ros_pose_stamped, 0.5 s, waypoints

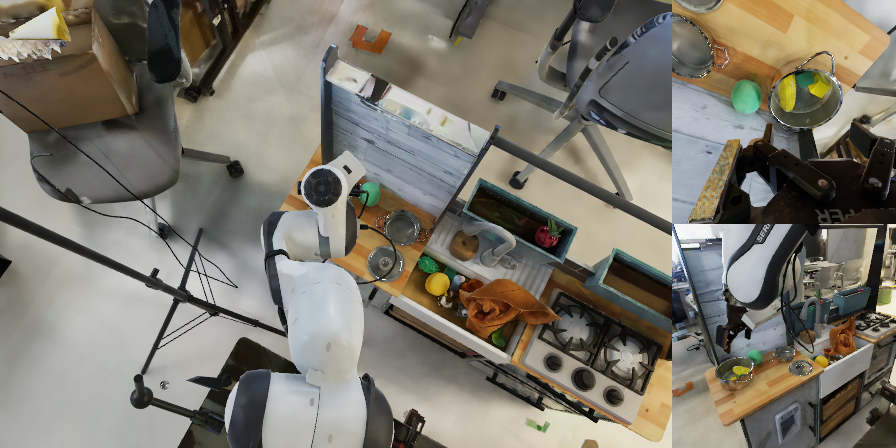R 729 319 159, 30 15 -94, -45 89 0, 90. Camera 381 98 1311, 23 14 -96, 50 -87 0
pose: {position: {x: 0.7291, y: 0.3195, z: 0.1587}, orientation: {x: -0.227, y: 0.959, z: 0.039, w: 0.165}}
gripper: {position: 0.0898}

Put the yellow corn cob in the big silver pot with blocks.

pose: {position: {x: 0.7298, y: 0.3190, z: 0.1603}, orientation: {x: -0.228, y: 0.959, z: 0.038, w: 0.166}}
gripper: {position: 0.0895}
